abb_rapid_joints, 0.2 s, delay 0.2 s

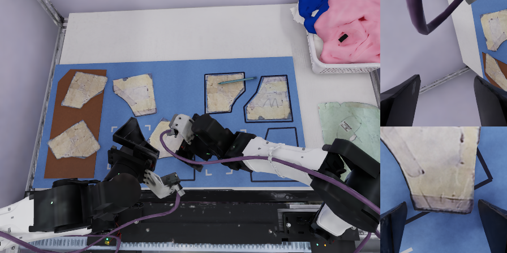R joints 57 102 54 1 -5 -9, 223 55 29, 27 63 -73, 92 -40 0, 88. L joints -76 40 47 -46 -49 67, 193 183 260, 86 -29 -43, -35 26 -90, 65. Camera 4 6 849, 33 7 -94, 3 -100 -7
T_ROB_R: MoveAbsJ [56.7,102.1,53.9,0.7,-5.5,-8.8], vmax, fine, tool0;
T_ROB_R: g_MoveTo 87.6;
T_ROB_L: MoveAbsJ [-75.7,40.1,46.6,-46.1,-49.5,66.6], vmax, fine, tool0;
T_ROB_L: g_MoveTo 65.4;

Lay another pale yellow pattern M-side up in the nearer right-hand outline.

T_ROB_R: MoveAbsJ [56.6,103.5,52.8,3.3,-5.5,-8.8], vmax, fine, tool0;
T_ROB_R: g_MoveTo 88.5;
T_ROB_L: g_MoveTo 65.8;
